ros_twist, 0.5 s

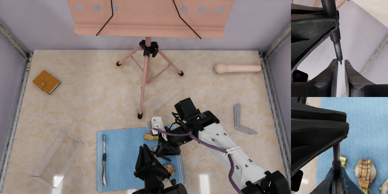R 268 -44 128, -29 81 -50, 92 10 -37, 11. L 274 -2 164, 89 4 -46, -31 79 -53, 10. Camera 148 -6 929, 38 0 -92, 0 -100 -1

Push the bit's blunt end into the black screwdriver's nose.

right_twist: {linear: {x: 0.000, y: 0.000, z: 0.000}, angular: {x: 0.00, y: 0.00, z: 0.00}}
right_gripper: {position: 0.000}
left_twist: {linear: {x: 0.001, y: 0.002, z: 0.000}, angular: {x: 0.00, y: 0.00, z: 0.00}}
left_gripper: {position: 0.010}
